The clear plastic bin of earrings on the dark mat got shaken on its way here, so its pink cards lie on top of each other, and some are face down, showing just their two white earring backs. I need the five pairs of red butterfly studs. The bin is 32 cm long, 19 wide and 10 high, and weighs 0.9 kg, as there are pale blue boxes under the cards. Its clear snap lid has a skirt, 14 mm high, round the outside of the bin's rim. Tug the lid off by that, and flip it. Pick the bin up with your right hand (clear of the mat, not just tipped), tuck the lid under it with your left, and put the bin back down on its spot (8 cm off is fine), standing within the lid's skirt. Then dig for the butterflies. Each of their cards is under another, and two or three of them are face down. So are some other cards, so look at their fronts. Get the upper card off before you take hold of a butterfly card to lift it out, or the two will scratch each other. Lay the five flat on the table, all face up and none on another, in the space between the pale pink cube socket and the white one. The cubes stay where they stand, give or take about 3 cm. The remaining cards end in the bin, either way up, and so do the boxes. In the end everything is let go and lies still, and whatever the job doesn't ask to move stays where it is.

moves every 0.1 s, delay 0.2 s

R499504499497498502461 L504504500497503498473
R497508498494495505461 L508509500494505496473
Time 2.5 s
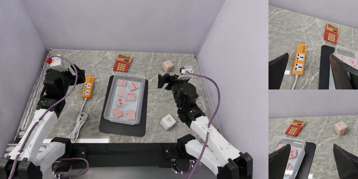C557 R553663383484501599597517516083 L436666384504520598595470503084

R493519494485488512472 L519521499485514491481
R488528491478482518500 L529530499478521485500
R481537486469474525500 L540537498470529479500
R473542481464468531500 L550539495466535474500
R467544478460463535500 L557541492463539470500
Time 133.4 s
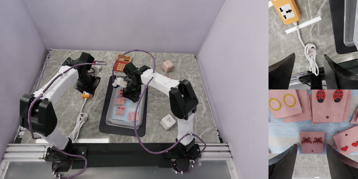C557 R512716376473596503512500599057 L449698371509597522593500462057

hold
hold
hold
hold
R499499500500499500481
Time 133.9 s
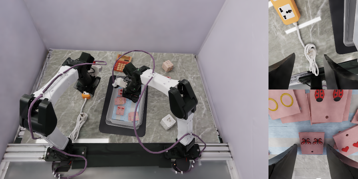C557 R513717376475597503513500599057 L449698371509597522593500462057

R499499500500499500481
R499495501501499501487
R499490501502499502495
R498480501505500504495
R498469502507499506495
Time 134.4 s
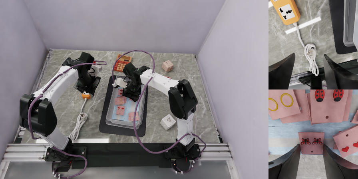C557 R513717376475597503513500599043 L449698371509597523593500462057

R499458501509499508505
R499448501511500510500
R499437502511500510500
R498432503510500509500
R507436506507500505500
R517440509504500503500
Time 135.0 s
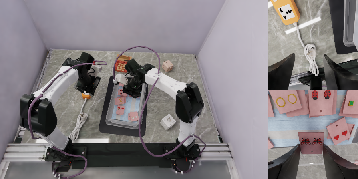C557 R512705377468594511513493599043 L449698371509597523593500462057

R539459516501499500500 L504493505502501499500
R558474525500499497500 L509487511504502498500
R571491533497499496500 L524484520505508495500
R572500535496497495500 L537485527505513494500
R567500535496494497500 L554493532504520492500
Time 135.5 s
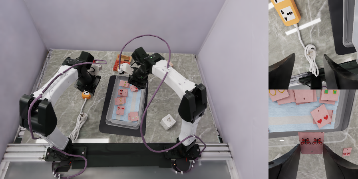C557 R521692385468593516516489598043 L450696373511596525592500462057

R565502535496493497500 L564502535502524492500
R565499533497492498500 L571506535502526491500
R565495533498492499500 L574505535504527490500
R561496530498492500500 L577505531506528489500
R557500527497493500500 L579505527507529489500
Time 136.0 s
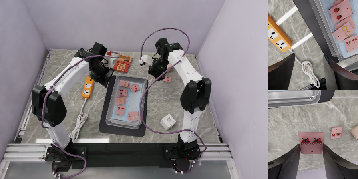C557 R549694402474596513518491598043 L471691385527592528580495440057

R542516514494493500500 L581508522507529488500
R529529502492494501500 L583510518507529488500
R512541493492494501500 L577515513506527489500
R503548492493495502500 L571519510506525490500
R500553497495496503500 L552533505503519493500
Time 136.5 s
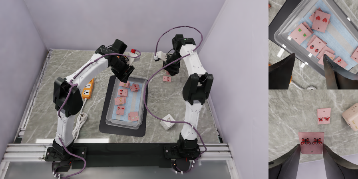C557 R569699412477597509515494599043 L501691394548584524554492416057

R500553503498497503500 L535545501501514496500
R499551505499498503500 L519547501500509498500
R499548505500499503500 L510547501499505499500
R499539505501499504500 L506537503499503499500
R499531505501499504500 L506528503
